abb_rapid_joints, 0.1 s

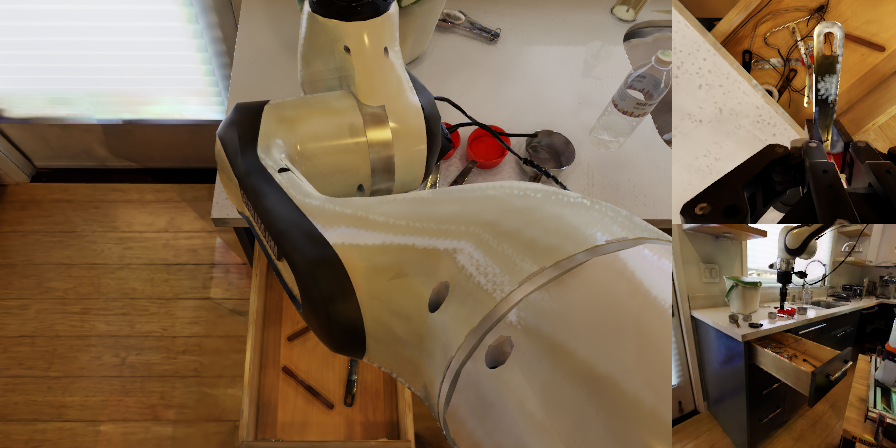R joints -8 -2 10 -124 3 124 -33, 537 26 113, 1 3 -100, -54 84 2, 13. Camera 224 104 691, 44 -11 -89, -24 -97 0
MoveAbsJ [-7.6,-1.6,9.6,-123.8,3.1,124.2,-33.1], vmax, fine, tool0;
g_MoveTo 13.5;

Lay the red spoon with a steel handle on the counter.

MoveAbsJ [-8.7,15.8,8.6,-101.0,-1.9,117.4,-44.3], vmax, fine, tool0;
g_MoveTo 0.1;
